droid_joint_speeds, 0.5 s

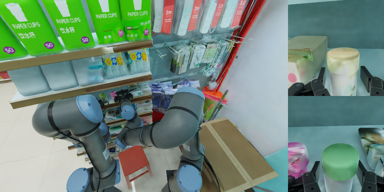R joints -29 -108 -121 20 49 20, 563 111 1119, 89 26 -37, 28 -96 0, 58. L joints -75 -109 -148 71 102 -2, 502 335 1117, 88 46 -10, 46 -89 0, 58. Camera -101 -70 1786, 69 1 -72, -1 -100 -3

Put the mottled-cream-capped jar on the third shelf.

[0.07, 0.09, -0.11, -0.02, -0.06, 0.05, 0.34, -0.03, 0.06, -0.08, 0.02, 0.03, 0.00, 0.34]
